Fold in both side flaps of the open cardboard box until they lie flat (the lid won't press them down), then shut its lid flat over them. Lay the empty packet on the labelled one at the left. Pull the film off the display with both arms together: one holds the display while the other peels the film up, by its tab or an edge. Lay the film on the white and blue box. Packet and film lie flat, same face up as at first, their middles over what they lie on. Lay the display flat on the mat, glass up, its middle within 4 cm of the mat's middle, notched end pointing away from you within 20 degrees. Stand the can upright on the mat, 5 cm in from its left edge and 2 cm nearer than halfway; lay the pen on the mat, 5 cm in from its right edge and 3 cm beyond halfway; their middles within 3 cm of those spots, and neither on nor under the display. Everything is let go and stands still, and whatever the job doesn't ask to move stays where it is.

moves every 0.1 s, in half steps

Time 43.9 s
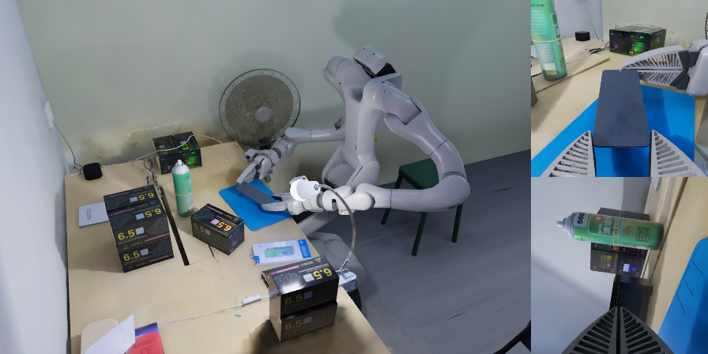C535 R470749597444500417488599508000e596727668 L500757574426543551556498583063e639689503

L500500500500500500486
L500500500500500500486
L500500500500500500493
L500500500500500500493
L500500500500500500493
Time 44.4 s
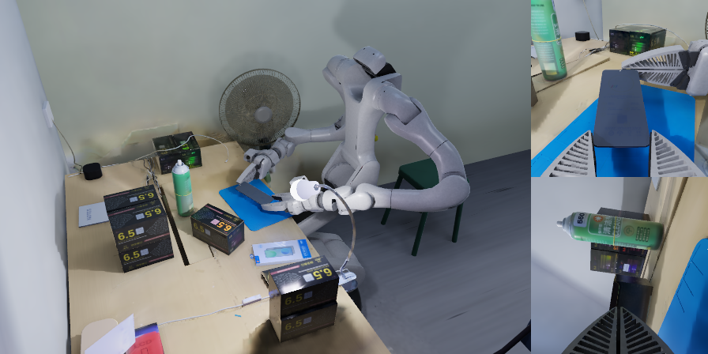C535 R470749597444500417488599508000e596727668 L500757574426543551556498583063e639689503

hold
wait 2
R501490498504498506500
R503480497509498512500
R506470496512498519500
R508464494515500522500
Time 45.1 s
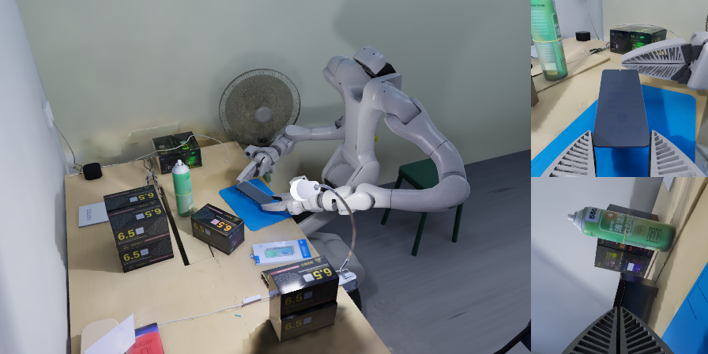C535 R471745596445500416479597514000e597727669 L500757574426543551556498583063e639689503

R509464493517500525500
R511462493515500524500
R499470504510500514500
R485478512504500506500
R471478517497498497500
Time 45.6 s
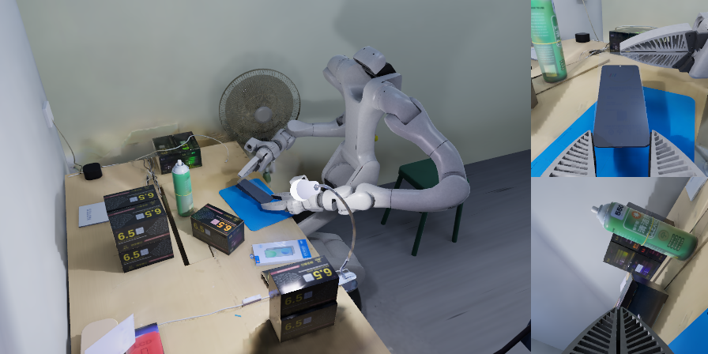C535 R472739595447501415468592521000e597727671 L500756575425542552556498583063e639689503

R459470520493498491500 L501504498
R447458519482494472500 L502508494
R451462508473486457500 L501504498
R469474498483488475500
R485492495496496494500e471504511
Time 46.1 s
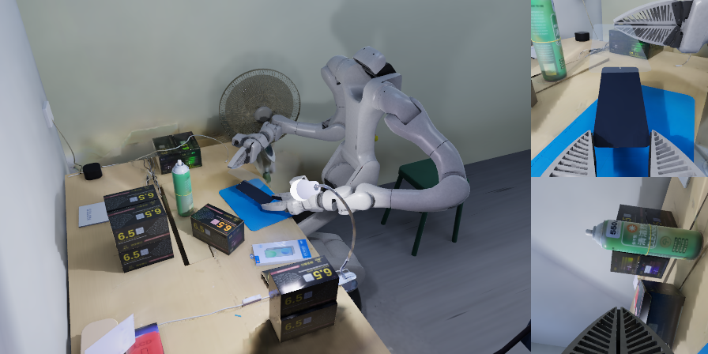C535 R462730597452499412487599506000e580731668 L500756574426543551556498583062e639689503

R496500501e500500519
R498508506
R498508506
R499506504
R499506504
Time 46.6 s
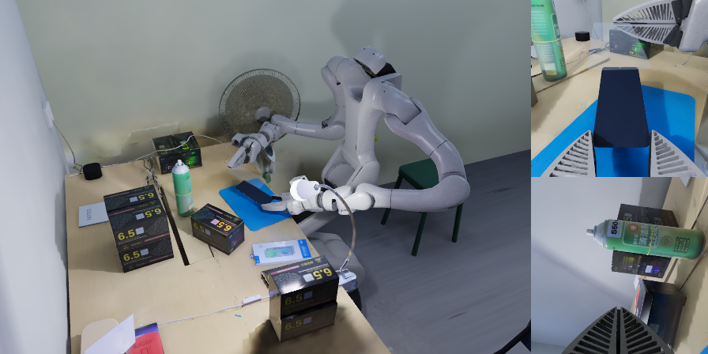C535 R462731597452499412487599506000e580731670 L500757574426543551556498583062e639689503

R497504503
hold
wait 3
L502502511501480492490
L503504522503458486490
L512504538504452482490
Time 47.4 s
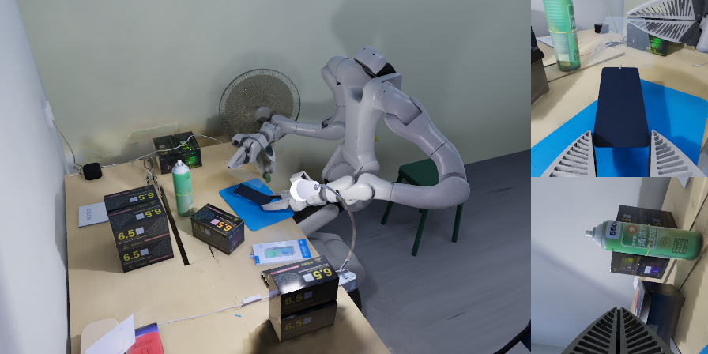C535 R462731598452499412487599506000e580731670 L501758576420548536539495592062e641695509

L508500537504450482490
L499494534503450484490
L494490530503450486490
L491498526503450486490
L492506529505450487490
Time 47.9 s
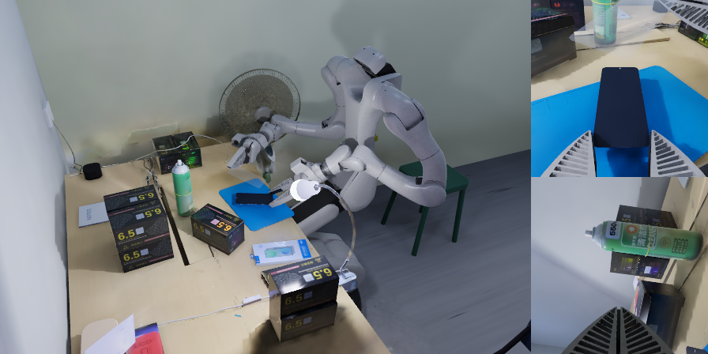C535 R462731598452499412487599506000e580731670 L504761585421561502495491599062e640719536

L491518525504462489490
L495526520503474492490e497524618
L495518507501488496490e507508570
L504510512505496498490
hold
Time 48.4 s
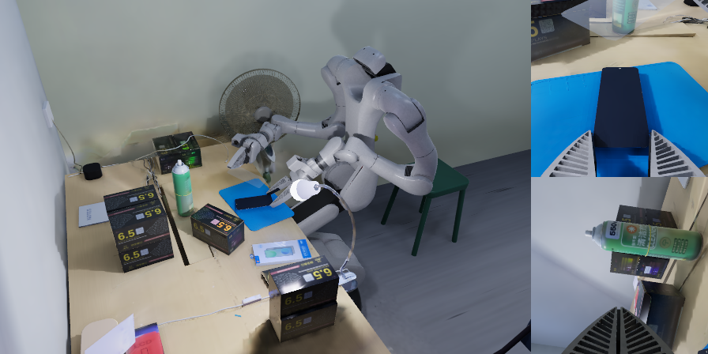C535 R462731598452499412487599506000e580731670 L503765588424565491480490597062e638726556

hold
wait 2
L500500500502496494490
L502500501503490491490
L500498500502492494490e493502557
L499498504e501500532
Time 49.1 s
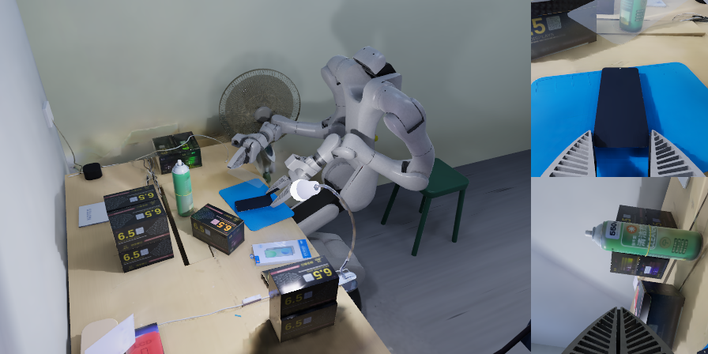C535 R462731598452499412487599506000e580731670 L503764588427567488475490596062e637726564

L502504505
L503504503
hold
hold
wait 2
L500500500501500498515
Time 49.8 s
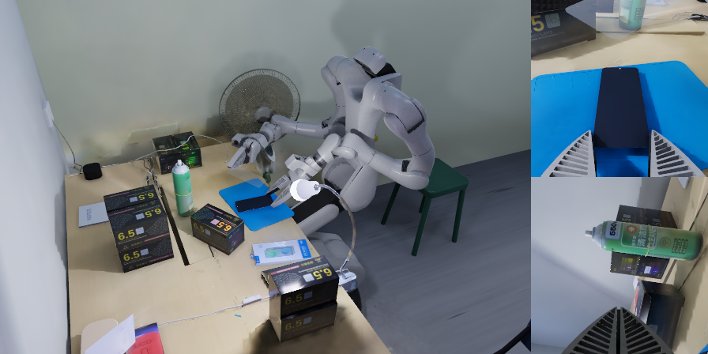C535 R462731598452499412487599506000e580731670 L504765588427568488475490596063e637726565

L500500500501500498515
L498498499500500500512
hold
hold
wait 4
L514472471497516508500
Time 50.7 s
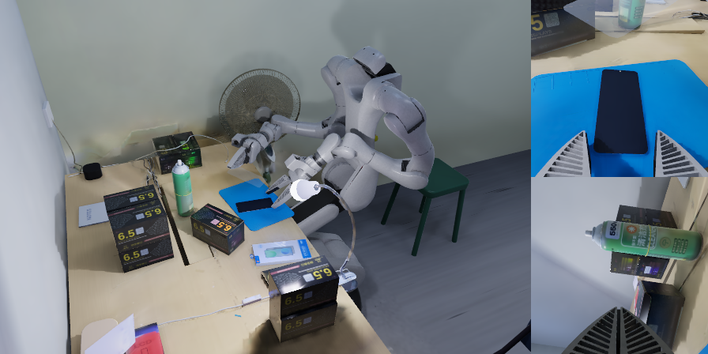C535 R462731598452499412487599506000e580731671 L504764587427567490476489597075e639724562

L528444444495532515500
Re505498529 L545452414489538513500
Re506498536 L554474407489536507500
R503502503 L555480403490532505500
R504500499 L556482407492532504500
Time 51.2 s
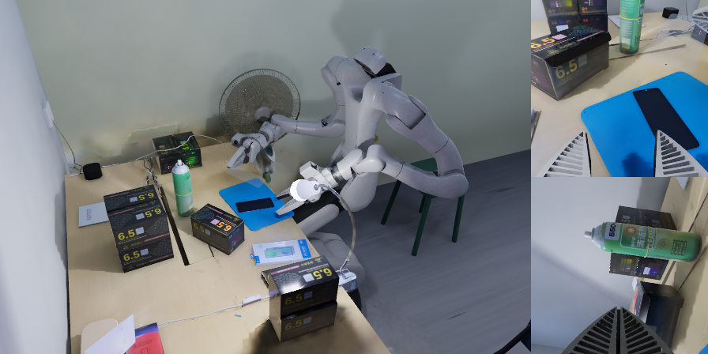C535 R462731598452500412487599507000e580731674 L511752561419558506504496600075e658705532

R529504453506488494500 L555478411494526504500
R556510407512480489500 L554476413497520503500
R566510385514476490500e487502506 L547468415499510504500
R563510387514476490500e480502508 L538458410500504506500
R551520393517478489500 L530444409503496510500e545442535
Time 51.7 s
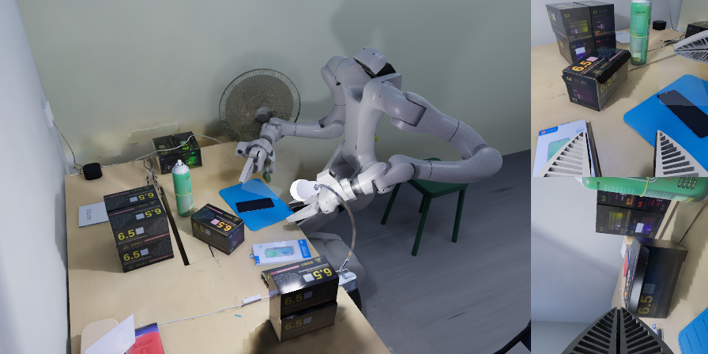C535 R476735575469513406495599516000e578731672 L520740537416552513515501599075e675678529

R546522389514480490500 L524438407503490510500e537460540
R540526387512482491500 L522434408502488511500
R538530386510484491500 L520430407502488511500
R534534387512484489500 L519428405502488511500
R532538386512484489500 L517428404502488511500
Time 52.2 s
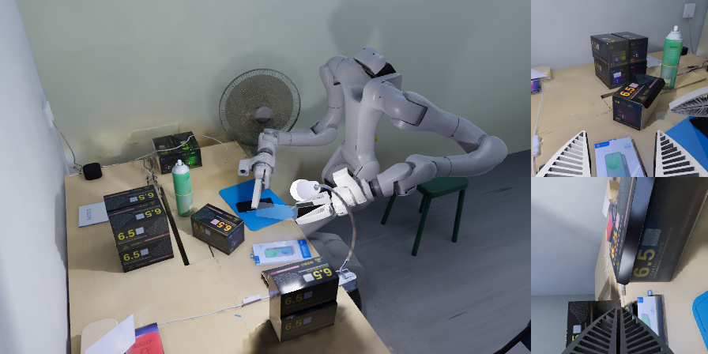C535 R488744546487526404500597526000e570731661 L525721513410544505506500600075e681673537

R523540393509488493500 L510458442502492507500
R518548400508490494500 L502488482
R506550424504494495500
R493554442
R486562455
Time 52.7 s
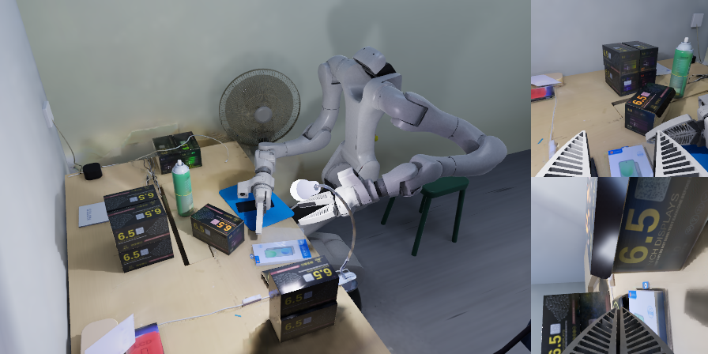C535 R491754527494530405501595530000e562729651 L525718508409541503503500600075e682673538

R487562457
R489538477
R493514495
R495506502
R497506501
R497506503
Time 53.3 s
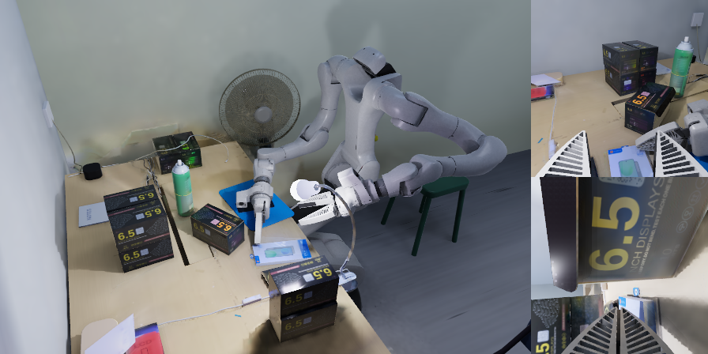C535 R490761521494530405502595530000e560728649 L525718508409542503503500600075e682673538

R497508503
R497506503
hold
hold
hold
hold
